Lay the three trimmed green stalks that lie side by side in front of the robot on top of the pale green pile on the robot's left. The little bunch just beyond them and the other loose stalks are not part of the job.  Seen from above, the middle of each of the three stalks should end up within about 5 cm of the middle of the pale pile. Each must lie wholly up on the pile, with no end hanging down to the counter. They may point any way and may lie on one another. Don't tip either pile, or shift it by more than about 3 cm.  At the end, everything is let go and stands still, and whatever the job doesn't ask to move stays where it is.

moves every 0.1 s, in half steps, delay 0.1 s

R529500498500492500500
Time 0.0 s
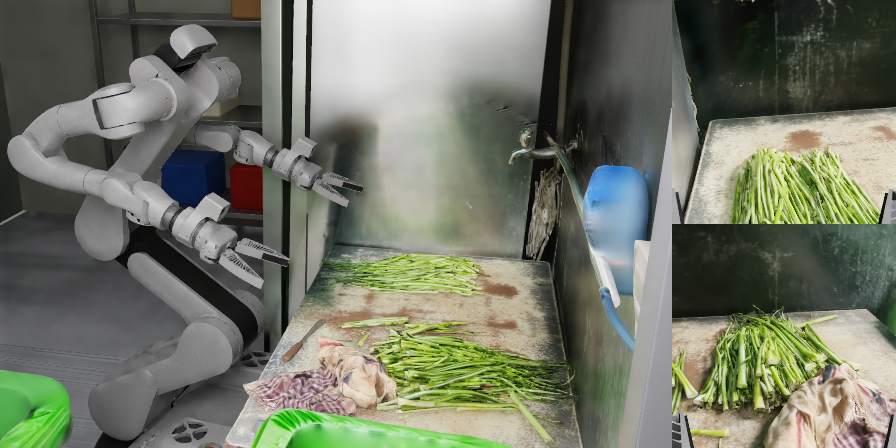C520 R468662623587536467466498406119e323616696 L513661747589534469467502406118e358610803

R559502493501484502500
R576498498501480504491
R582492504502478506491
R581492507502478506500
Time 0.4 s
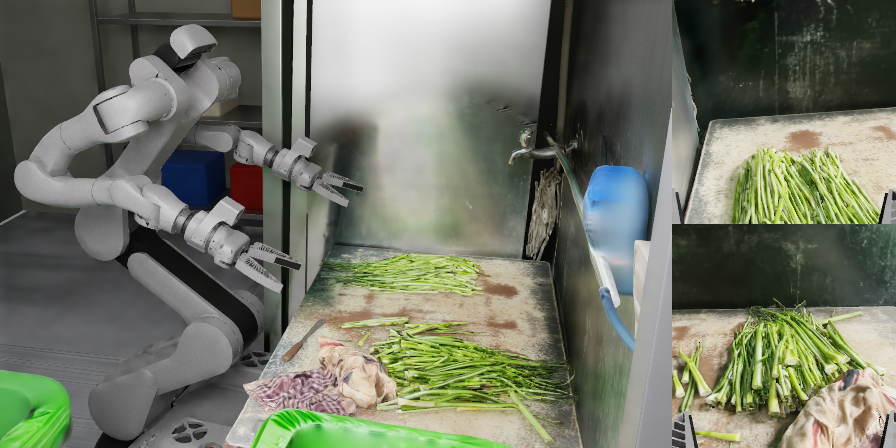C520 R478665622589540477476498403112e330631686 L513661747589534469467502406118e358610803

R579494514501476508488
R577500519502476512488
R563498516502480512495
R560498519499482515488e616550386
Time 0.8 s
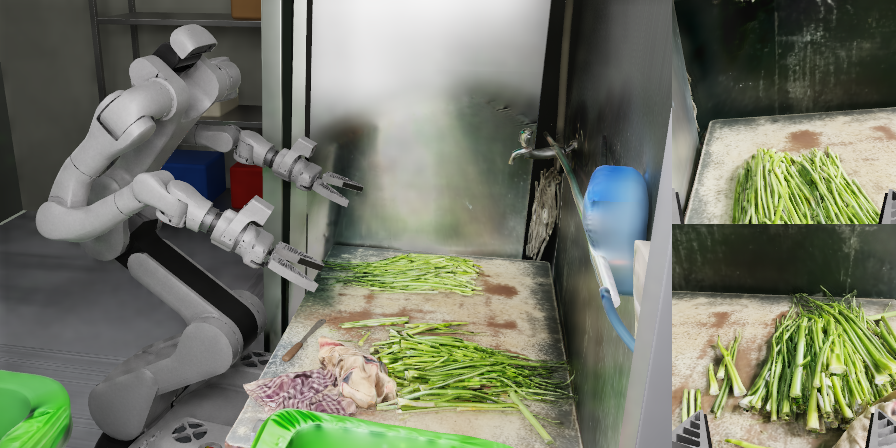C520 R492666626587548493492500400097e349651665 L513661747589534469467502406118e358610803

R563506528499480520488e631534368
R549502518497484516495
R546502515495486517488
R548516521494486525487
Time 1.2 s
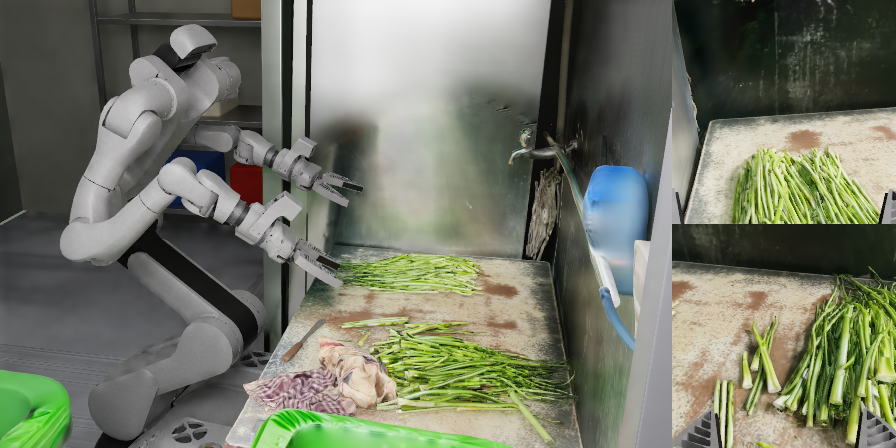C520 R502668633581558505505501400080e369656642 L513661747589534469467502406118e358610803

R540516517494488524495e590438348
R545518518492488531488e624426353
R552520520490488536488e650414369
R545508501491494527495e618422398
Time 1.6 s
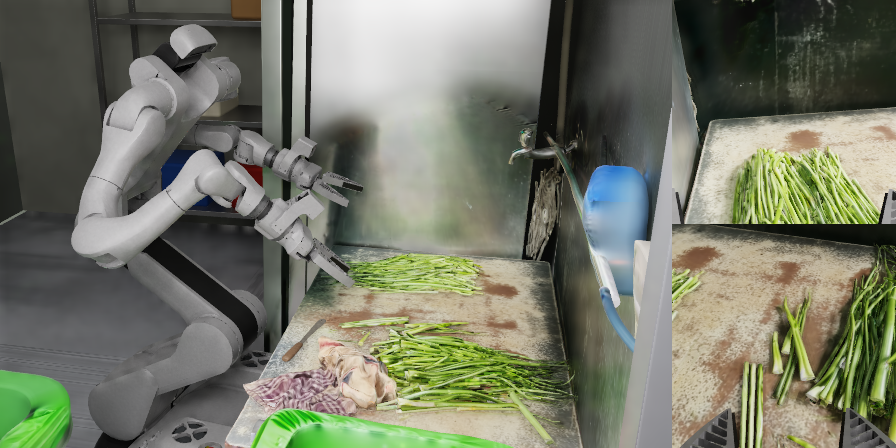C520 R508674643571570512514503401061e384648620 L513661747589534469467502406118e358610803

R551504494489498527491e624412415
R557506505489500527490
R555482493491502512500
R560478495491504512500e590402455
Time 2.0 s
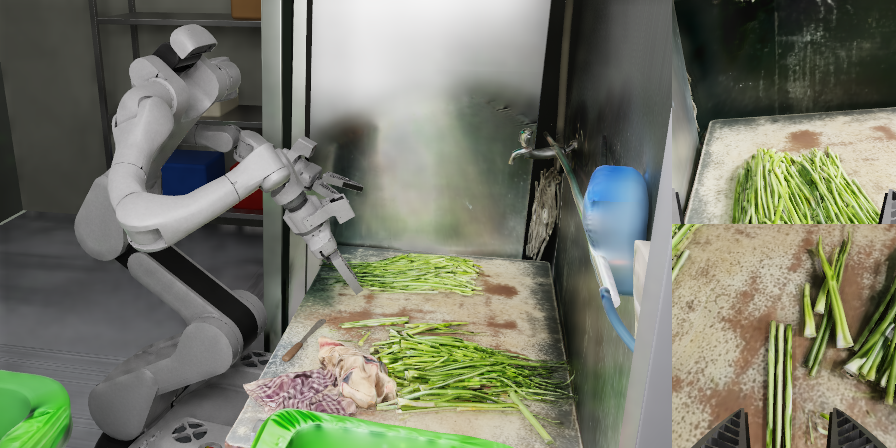C520 R514681649553584511518502402048e407632606 L513661747589534469467502406118e358610803

R543518531493502528500e616376462
R553492506493506517500e598386471
R557498492493508505500e559432487
R554510495497504492500
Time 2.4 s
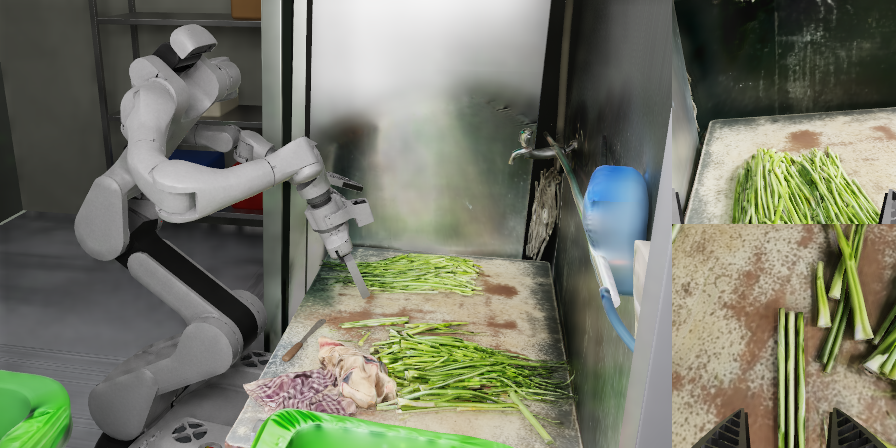C520 R518687653539591508518501402048e422618601 L513661747589534469467502406118e358610803

R523544511
R503540509
R498534507e501494497
R501534504e500490494
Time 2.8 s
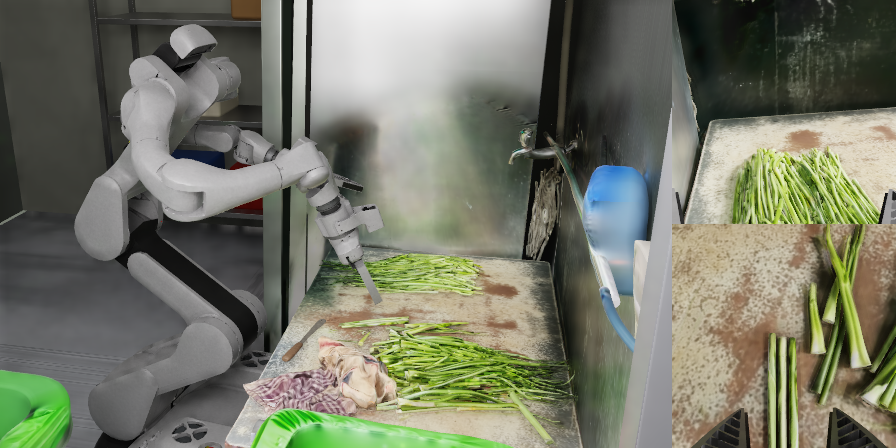C520 R523693655541591508517501402048e424618602 L513661747589534469467502406118e358610803

R513518495
R508518497
R501522502
R499520503
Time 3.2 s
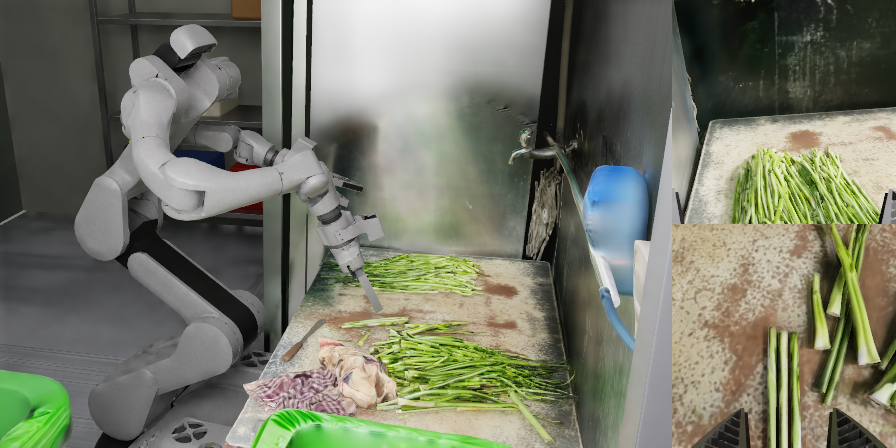C520 R524697654542590508517500401048e424618602 L513661747589534469467502406118e358610803

R500518500e503492497
R500516500e502488495
R511502494
R507506495
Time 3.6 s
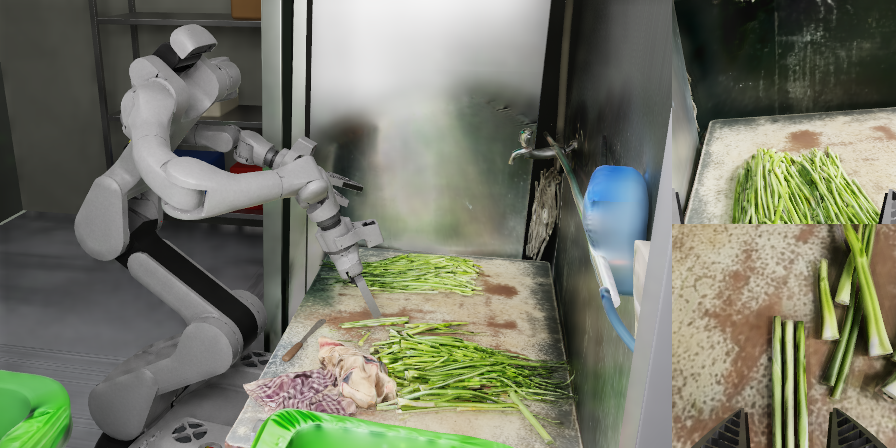C520 R523701655541591508517501401048e424617601 L513661747589534469467502406118e358610803

R504510499
R500508500
R498506501
hold
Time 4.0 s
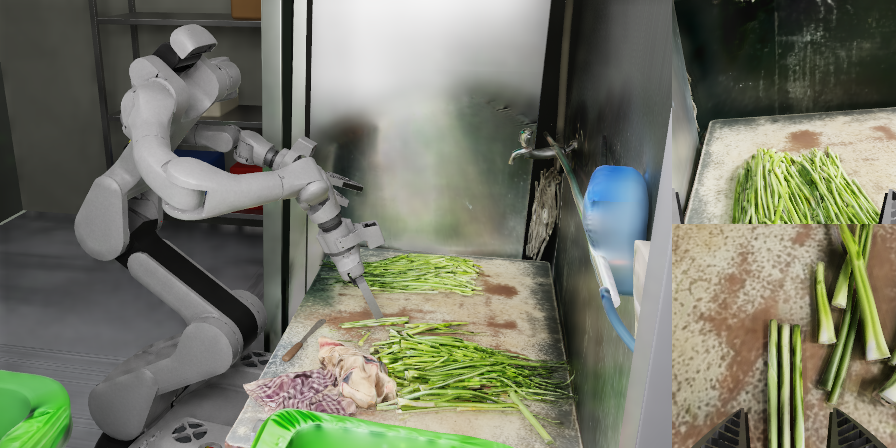C520 R524701655542591508517501401048e424617602 L513661747589534469467502406118e358610803

hold
R500508500
R501510502
R501512504
R501508502
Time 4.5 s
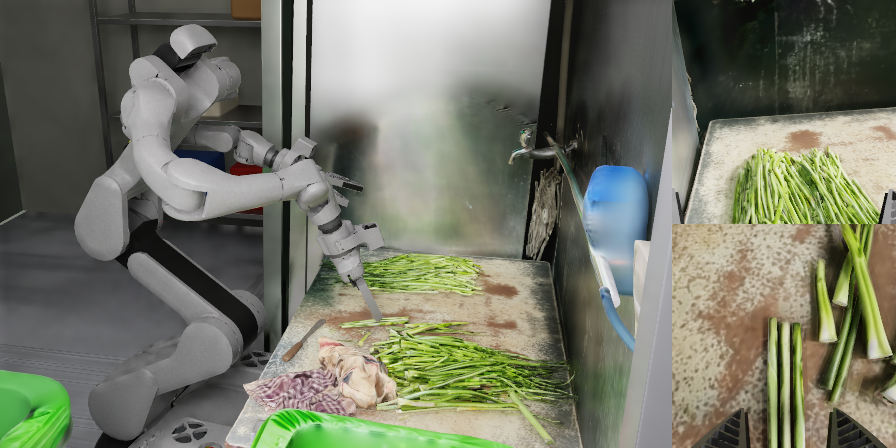C520 R524703655542590508517500401048e424618602 L513661747589534469467502406118e358610803

R501510502
R501512502
R501514502e506492498
R500510500e505488496
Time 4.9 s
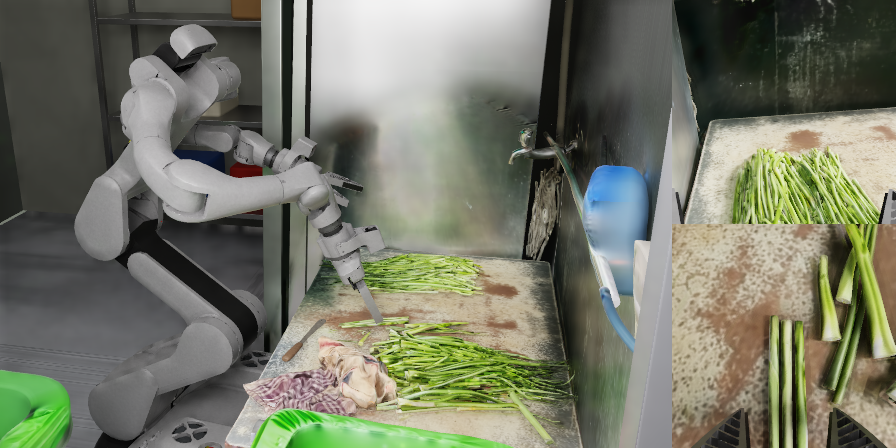C520 R524706656541591508517501401048e424619602 L513661747589534469467502406118e358610803

R511496494
R507502495
R503508497
R502508499
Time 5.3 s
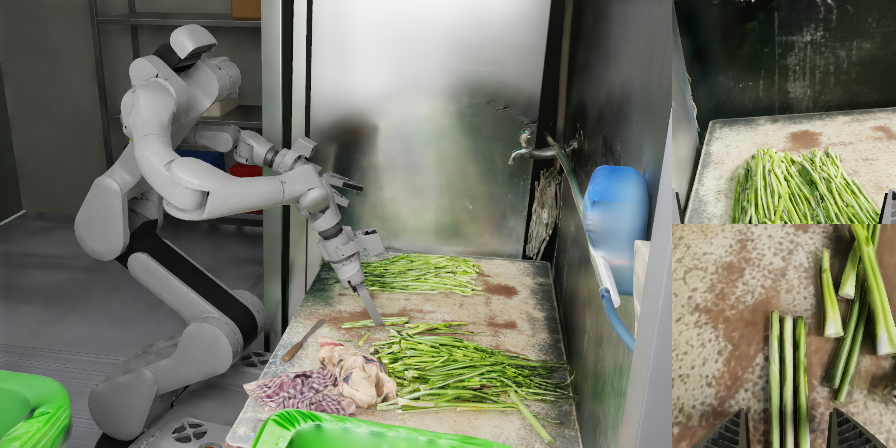C520 R524707655542591508517501401048e424618602 L513661747589534469467502406118e358610803

R500508500
R500506500
R498506501
R498506501
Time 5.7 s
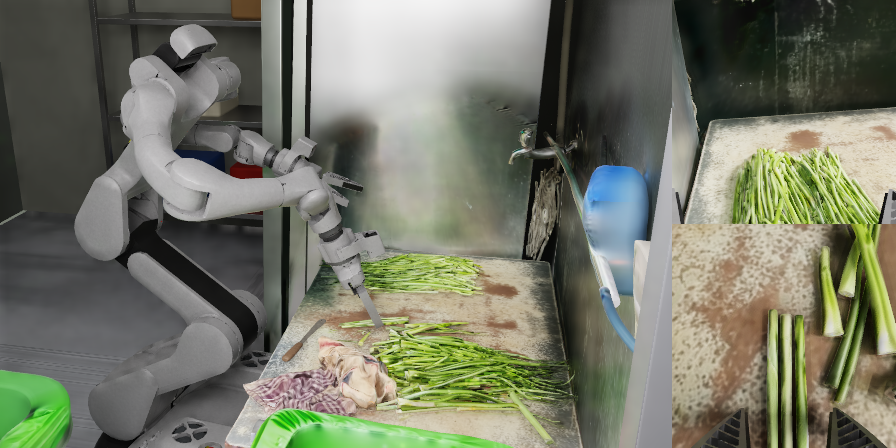C520 R525708655542591508517501401048e424618602 L513661747589534469467502406118e358610803

R500506500
R500506500e506492498
R500506500e506490498
R500500500
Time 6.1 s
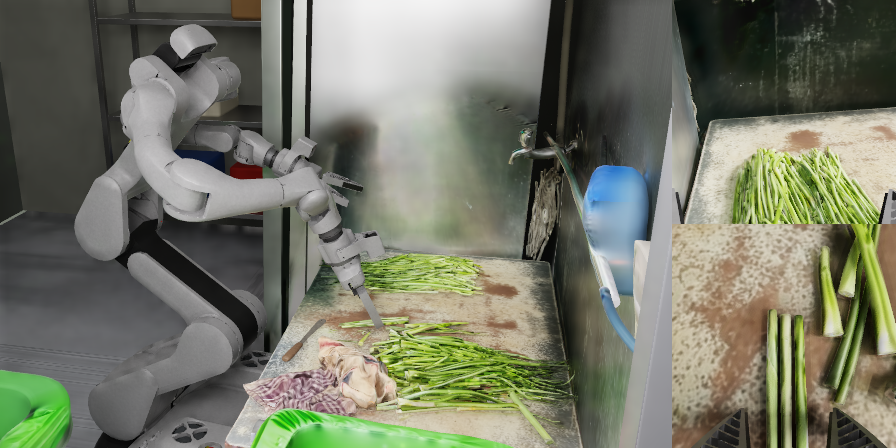C520 R525708655542590507517500401048e424618602 L513661747589534469467502406118e358610803

hold
hold
hold
hold
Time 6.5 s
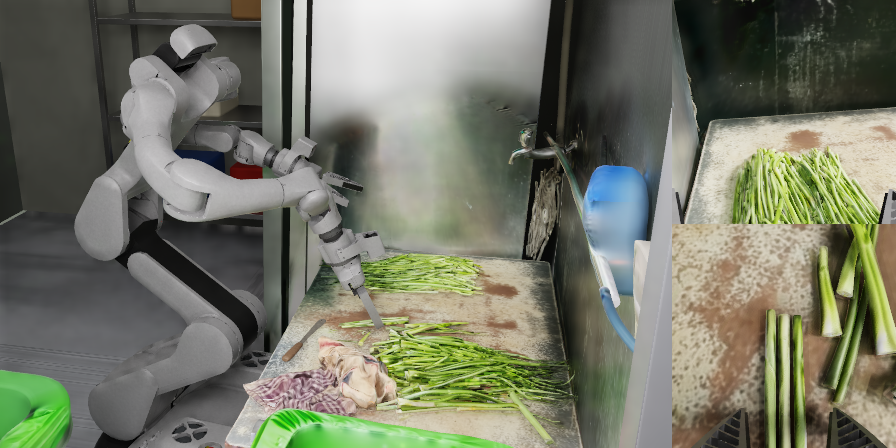C520 R525708655542590507517500401048e424618602 L513661747589534469467502406118e358610803

R498500501500500500463
R498500501500500500463
R500500500500500500483
R500500500500500500495
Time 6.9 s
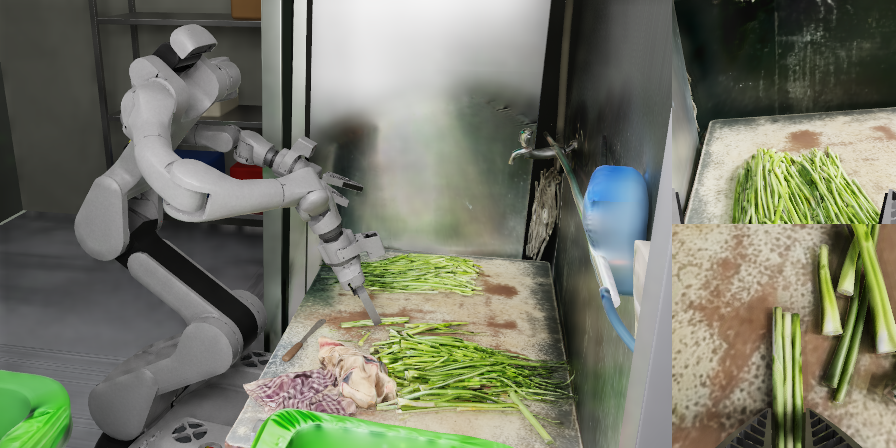C520 R525708655542591507517500401016e424618602 L513661747589534469467502406118e358610803

R500500500500500500495
R500500500500500500495
R500486500500500500505
R500474500
R506450504
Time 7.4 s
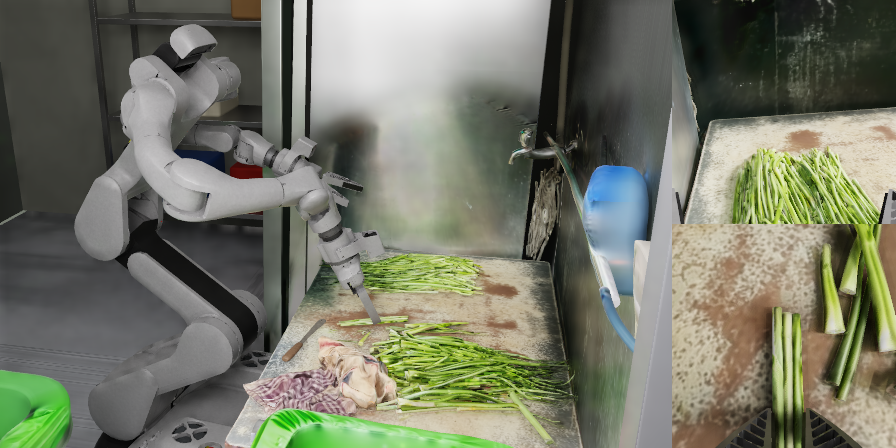C520 R524707656541591508517501401016e424618602 L513661747589534469467502406118e358610803

R508432510
R513432519
R517440524
R512466517
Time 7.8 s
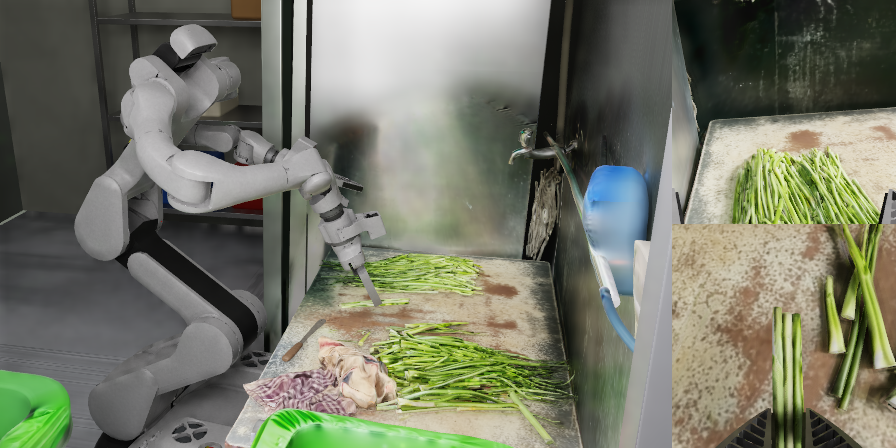C520 R525695658541591508516501401016e427614601 L513661747589534469467502406118e358610803

R508486505e507482495
R502496499e502486495
R506492498
R504496499
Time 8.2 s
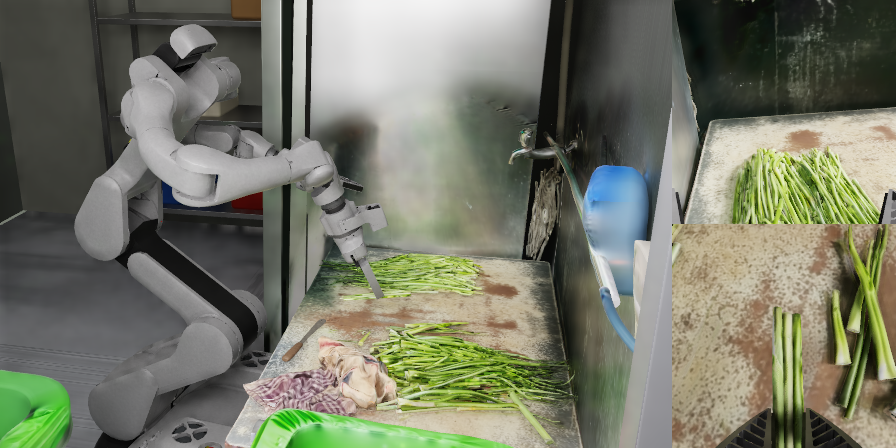C520 R526693660541591507517500401016e429611601 L513661747589534469467502406118e358610803

hold
hold
hold
hold
hold
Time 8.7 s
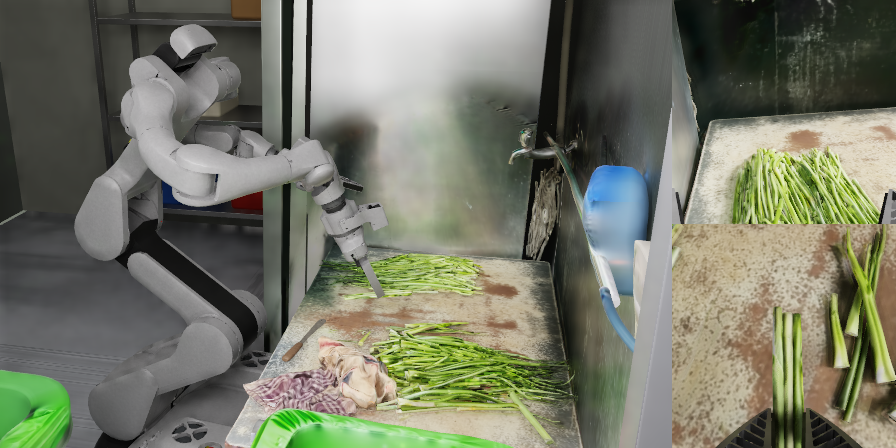C520 R526692660542590507517500401017e430611602 L513661747589534469467502406118e358610803

R510496528501502496500
R520490555500502494500
R519492572501502496500
R522494573502502495500
R524494572502502495500e544486527
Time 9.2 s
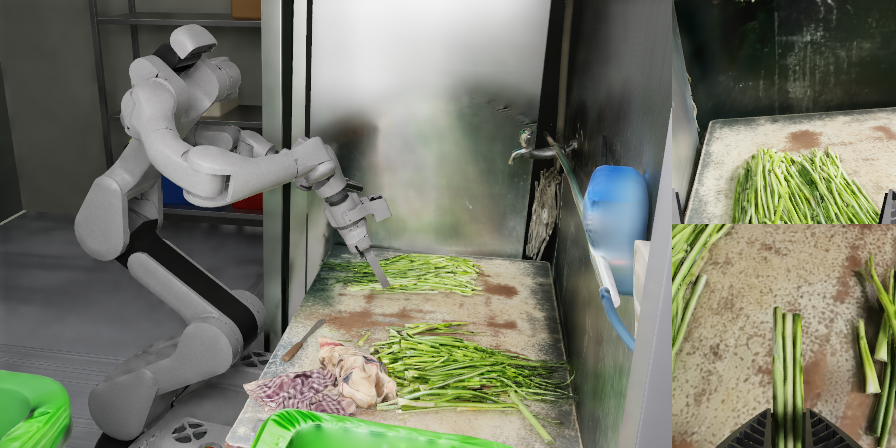C520 R531689670546589507515500401017e435612606 L513661747589534469467502406118e358610803

R513500542e532472512
R529480540500502494500
R530486555
R525494570499502496500e553464536
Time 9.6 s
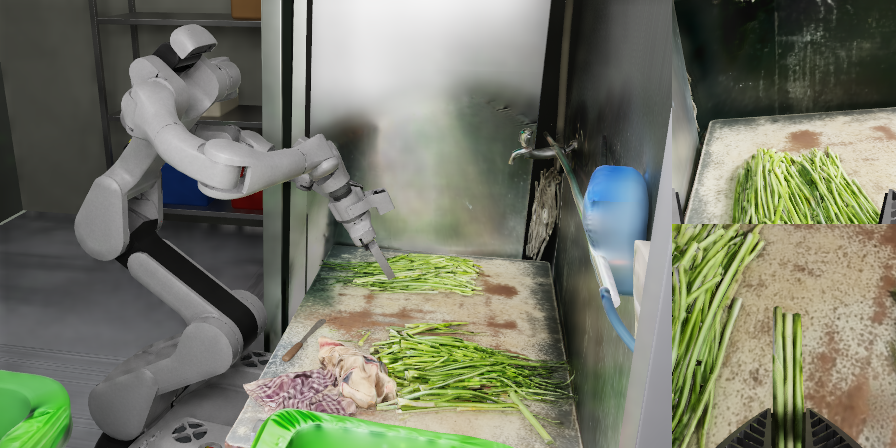C520 R534689681548588507513501401017e442610610 L513661747589534469467502406118e358610803

R521492541e538456518
R530480542500502494500
R530488555
R527498569501502497500
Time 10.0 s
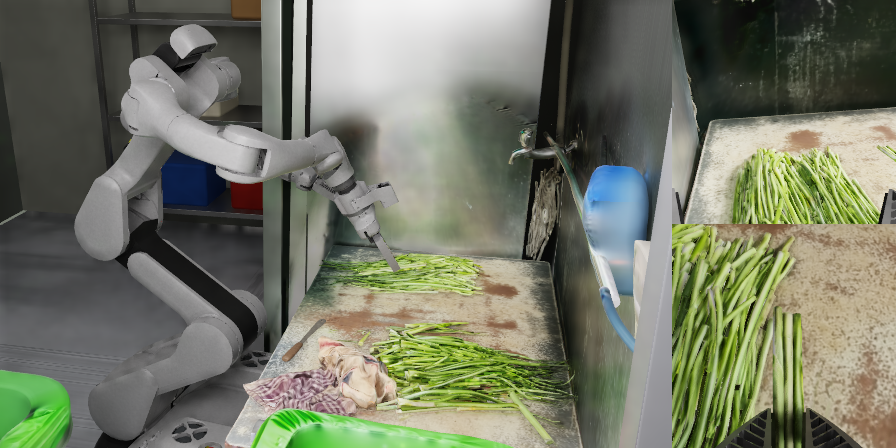C520 R538688691550587506512500401017e450605616 L513661747589534469467502406118e358610803

R518498543
R518502543e532472535
R523508553497502499500e538472552
R536494570
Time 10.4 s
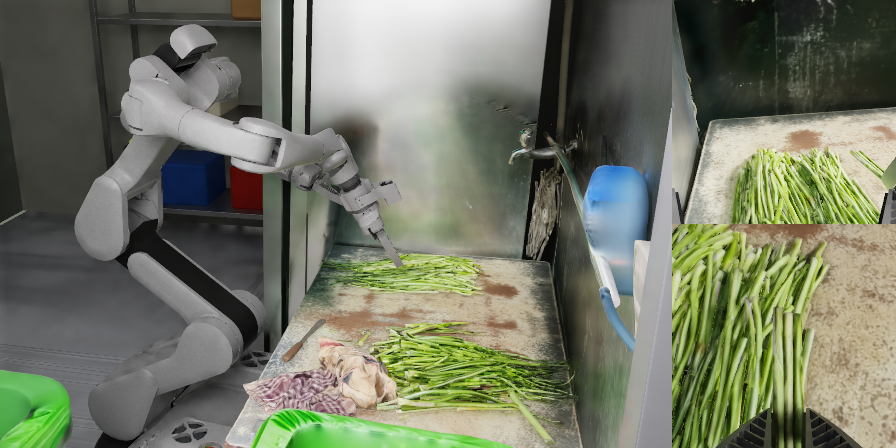C520 R542689702550587506510501401017e456603625 L513661747589534469467502406118e358610803

R518498544
R513512542499502498500
R518522549e522490556
R518526555e524482560
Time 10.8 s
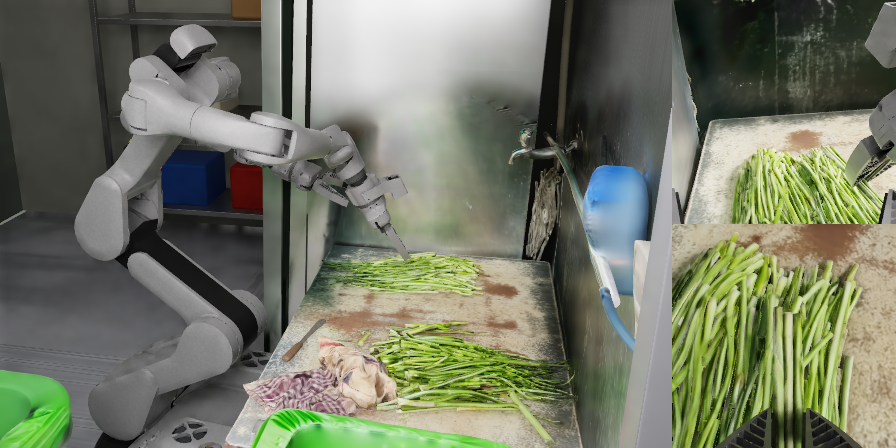C520 R546691712551586505509500400017e461602635 L513661747589534469467502406118e358610803

R525506544
R515512531499502498500
R506524521
R502528516e509484524
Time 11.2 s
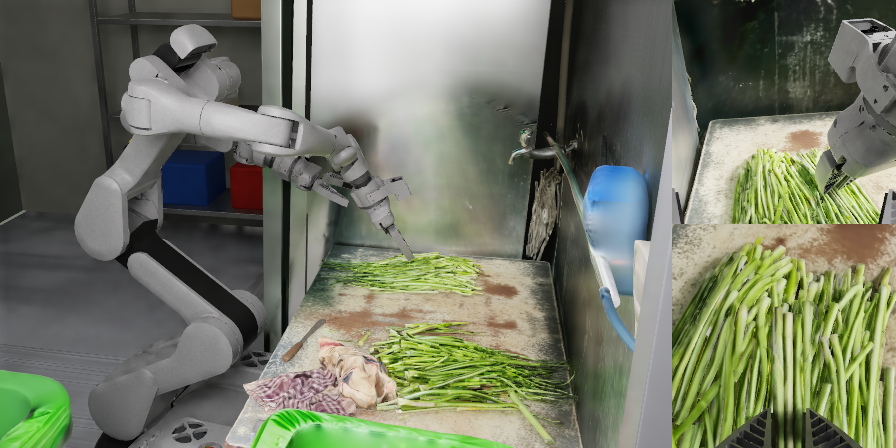C520 R550694720552585504508500400017e464600644 L513661747589534469467502406118e358610803

R503522514e509474520
R516500514
R510504509
R501506504
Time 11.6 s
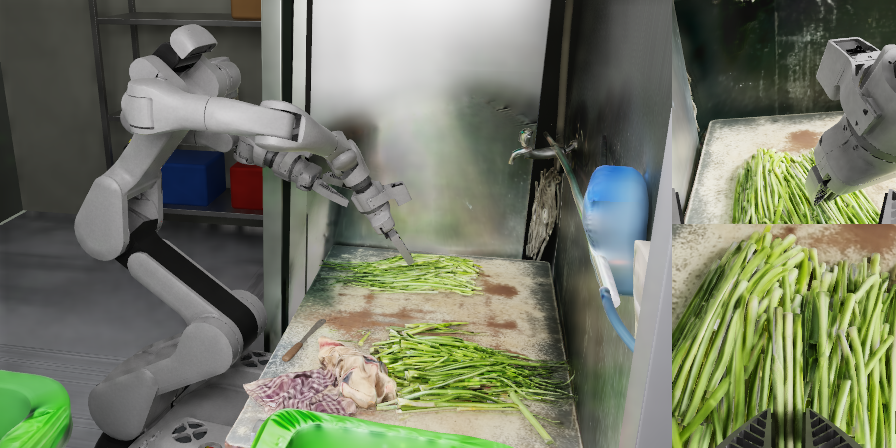C520 R551697722552585504508500400017e465598648 L513661747589534469467502406118e358610803

R498512501e505480507
R498514501e505478509
R510500505
R505506502
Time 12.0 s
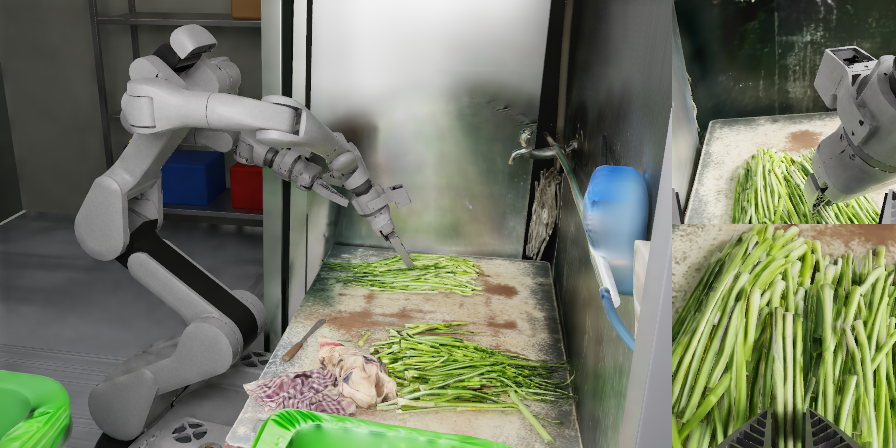C520 R550700723551586504508500400017e466596650 L513661747589534469467502406118e358610803

R500508500
R500506500
hold
hold
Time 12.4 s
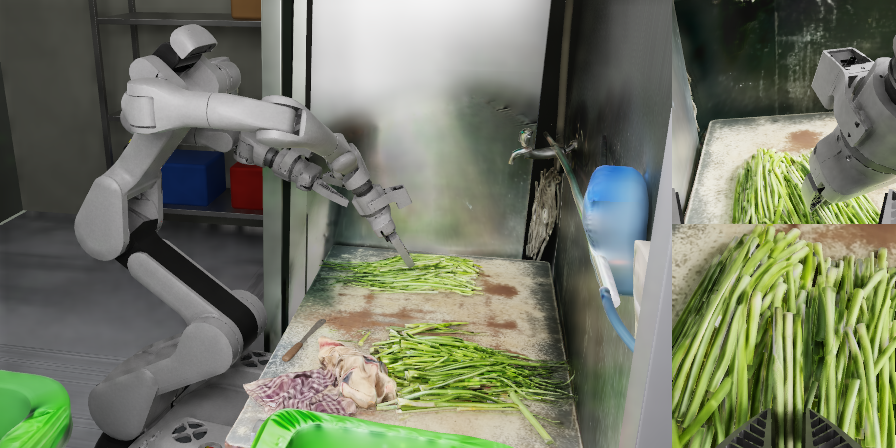C520 R551700723552585504508500400017e466596650 L513661747589534469467502406118e358610803

R497504499
R497504499
hold
hold
R500500500500500500515
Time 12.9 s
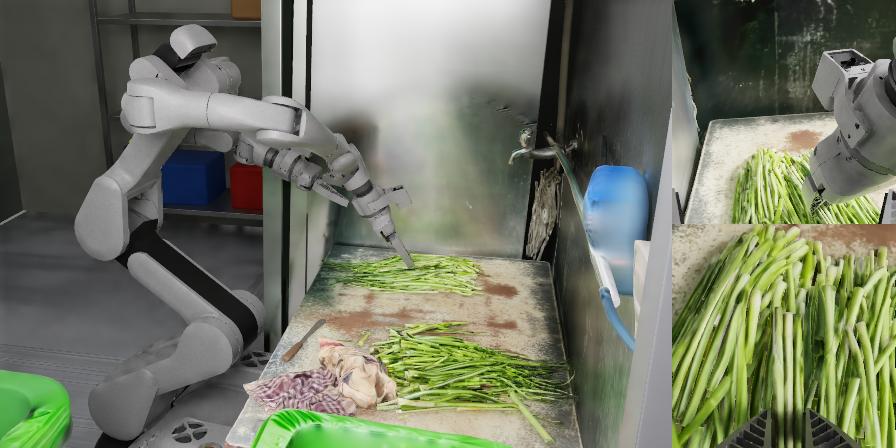C520 R551700723552586504508500400017e466597650 L513661747589534469467502406118e358610803

R500500500500500500515
R500500500500500500510
hold
hold
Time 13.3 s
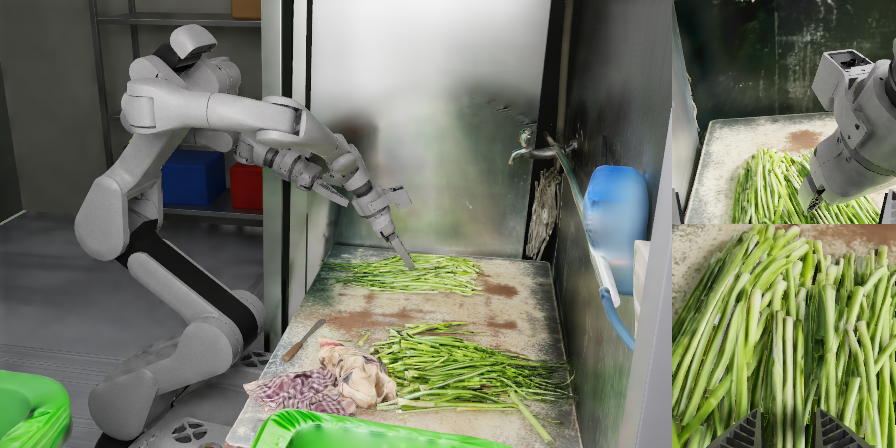C520 R551701723552586504508500400029e466596650 L513661747589534469467502406118e358610803

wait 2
R500484500500500500505
R500470500500500500505
R491436488500500500529
R482414475500500500528
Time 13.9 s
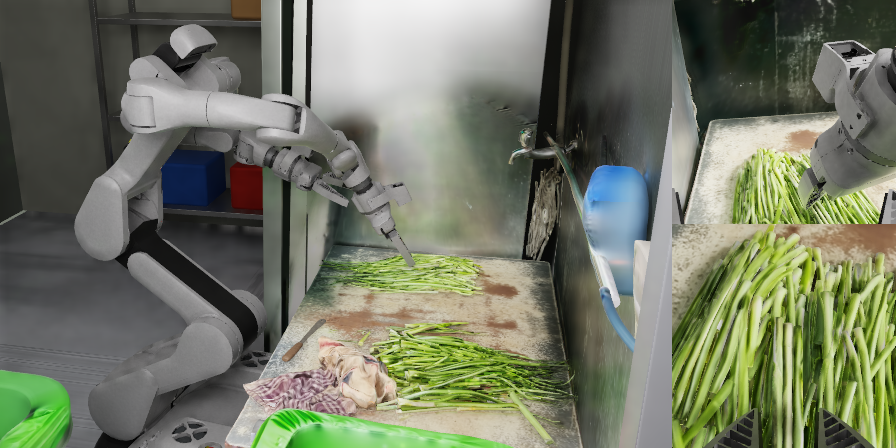C520 R550697723552586504508500400039e466593648 L513661747589534469467502406118e358610803

R474402456500500500524e497406439
R464402443502502499513e488396432
R486434460501502496507
R502474482
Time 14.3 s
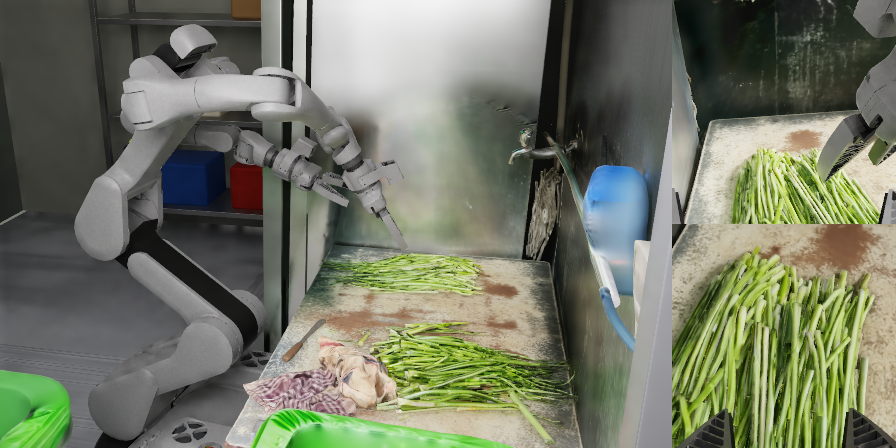C520 R544680716551586505509501400068e465579639 L513661747589534469467502406118e358610803

R501496496
hold
hold
hold
hold
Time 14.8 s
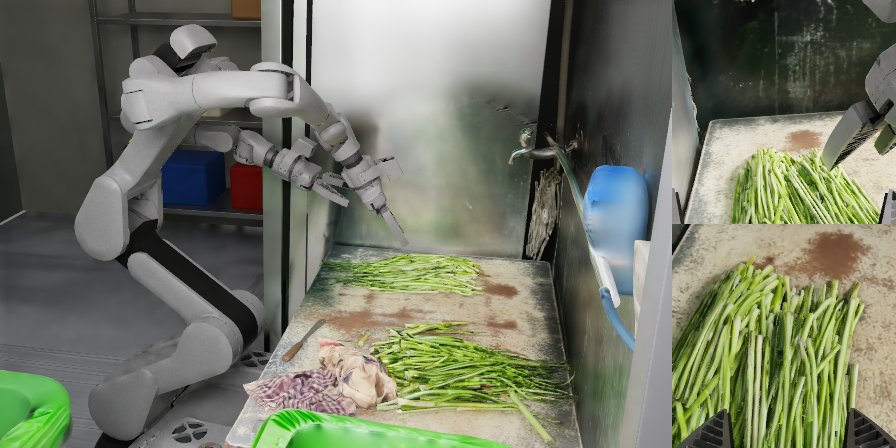C520 R544678715552585505508500400069e465577637 L513661747589534469467502406118e358610803

hold
hold
hold
hold
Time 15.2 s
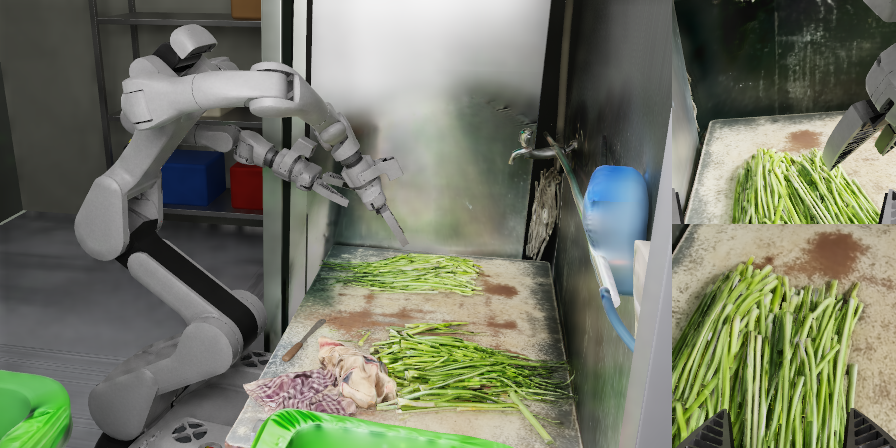C520 R544678714552585504508500400069e465577637 L513661747589534469467502406118e358610803

hold
hold
hold
hold
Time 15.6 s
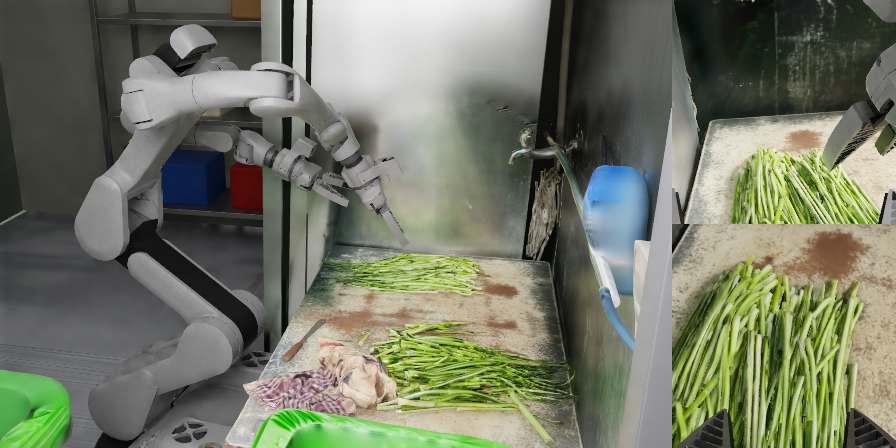C520 R544678714552585504508500400069e465577637 L513661747589534469467502406118e358610803

done
